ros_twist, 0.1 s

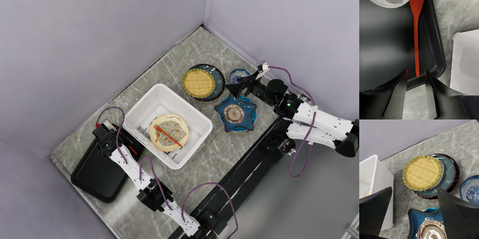R 326 -271 233, 98 -1 -19, -9 -91 -41, 86. L 526 264 65, 31 -19 -93, -9 -98 17, 33. Camera 188 232 1119, 21 -22 -95, -72 -69 0

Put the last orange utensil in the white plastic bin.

right_twist: {linear: {x: 0.000, y: 0.000, z: 0.000}, angular: {x: 0.00, y: 0.00, z: 0.00}}
right_gripper: {position: 0.086}
left_twist: {linear: {x: 0.000, y: 0.001, z: 0.008}, angular: {x: 0.00, y: 0.00, z: 0.00}}
left_gripper: {position: 0.032}
